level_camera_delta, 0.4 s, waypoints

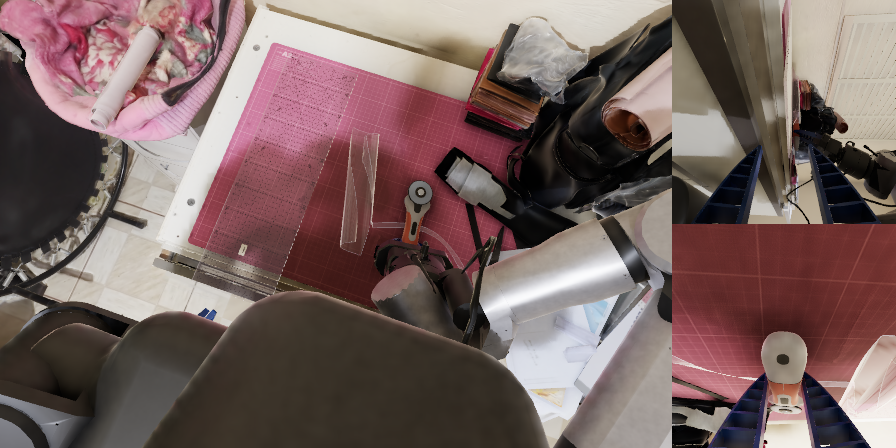R 134 736 124, 11 89 45, -97 0 24, 29. L -231 759 -8, 65 5 75, 3 -100 4, 46. Camera 760, 0 98 21, 100 0 0

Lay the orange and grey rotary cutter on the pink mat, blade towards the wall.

R501501500499500499515 L500500500499500500501
